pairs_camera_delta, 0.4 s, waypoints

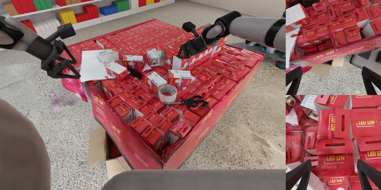R 204 -204 695, -38 15 92, 81 -43 40, 67. L -235 -92 486, 53 38 76, 43 66 -62, 89. Base. Camera 500, -1 -69 -73

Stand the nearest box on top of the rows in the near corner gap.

R: position x=+1 y=+14 z=+19 rotation rx=-0.1 ry=+0.4 rz=-0.1 grip=+1 | L: position x=+0 y=+0 z=+0 | base forward=+0 left=+0 turn_left=+0.0
